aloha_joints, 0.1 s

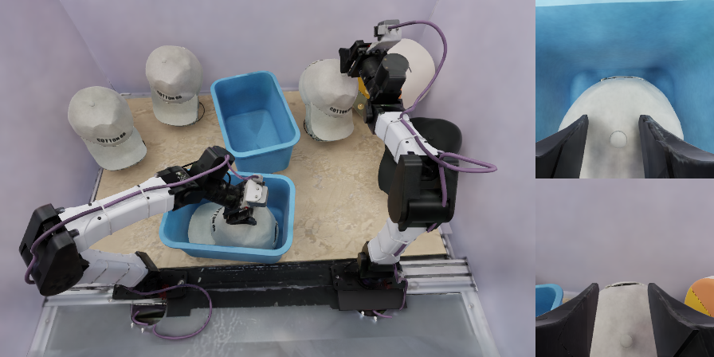R joints -2 95 72 32 -14 10, 537 -275 357, 97 21 15, 23 -97 -13, 46. L joints -49 75 52 -27 37 38, 146 2 157, -13 -78 -61, -98 18 -2, 46. Camera -171 -28 893, 50 -1 -87, -4 -100 -1
[-0.855, 1.308, 0.909, -0.467, 0.645, 0.659, 0.51, -0.034, 1.654, 1.261, 0.563, -0.248, 0.174, 0.51]

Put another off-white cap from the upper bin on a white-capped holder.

[-0.852, 1.317, 0.921, -0.499, 0.649, 0.664, 0.51, -0.034, 1.654, 1.261, 0.563, -0.248, 0.174, 0.51]
